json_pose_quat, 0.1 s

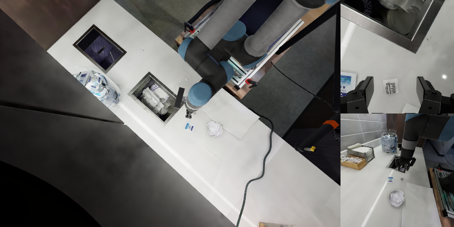R 426 121 76, 0 0 -100, -86 -50 0, 52. Camera 587 142 856, -8 -9 -99, -71 70 0
{"arm": {"position": [0.426, 0.121, 0.076], "rotation": [0.000, -0.867, 0.499, 0.002], "gripper": 0.052}}

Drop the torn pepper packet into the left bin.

{"arm": {"position": [0.414, 0.152, 0.046], "rotation": [0.000, -0.884, 0.468, 0.001]}}
